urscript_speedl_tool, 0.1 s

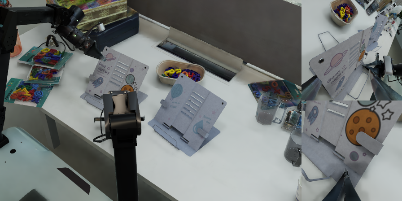R -103 1042 1003, -3 53 85, 100 1 3, 0. L -173 927 1176, 77 57 -28, 16 -60 -78, 83. Camera 1054, 0 70 72, 100 -1 0

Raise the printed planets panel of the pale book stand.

speedl(in_tool([0.004, 0.000, -0.003, 0.00, 0.00, 0.00]), a=5) # right
rq_move(255) # right
speedl(in_tool([-0.026, 0.057, -0.055, -0.08, -0.07, 0.75]), a=5) # left
rq_move(55) # left
